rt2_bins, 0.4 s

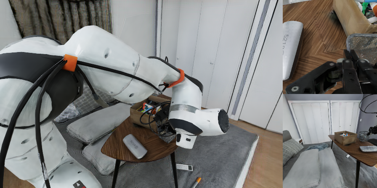R 440 -78 118, 28 75 -60, 96 -25 14, 5. Camera -73 -339 590, 72 53 -44, 58 -81 -3

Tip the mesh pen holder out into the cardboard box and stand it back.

0 128 128 120 127 127 128 255
